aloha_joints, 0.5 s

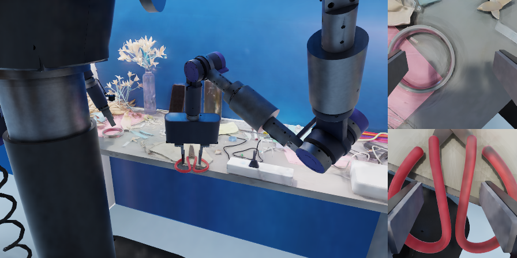R joints 123 -74 -132 -109 29 106 44, 310 -142 26, 23 11 -97, 37 -93 -2, 45. L joints 74 99 -76 -112 -3 109 14, 413 246 80, 24 -25 -94, -73 -68 -1, 70. Camera -386 -418 426, 87 33 -36, 36 -93 0
[1.284, 1.722, -1.322, -1.956, -0.049, 1.910, 0.250, 0.78, 2.144, -1.284, -2.299, -1.901, 0.497, 1.857, 0.764, 0.51]

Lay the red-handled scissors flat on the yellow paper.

[1.284, 1.722, -1.322, -1.956, -0.049, 1.910, 0.250, 0.78, 2.138, -1.281, -2.311, -1.899, 0.481, 1.844, 0.765, 0.50]
